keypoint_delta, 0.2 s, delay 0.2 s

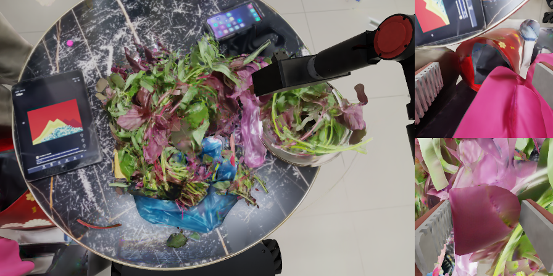R 155 541 267, -28 93 23, 93 20 30, 50. L -395 484 18, -1 95 31, 8 31 -95, 70. Camera 648, 5 96 27, 100 -5 0

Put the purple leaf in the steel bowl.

R532499480539519500534499494 L502501500500500501501500501
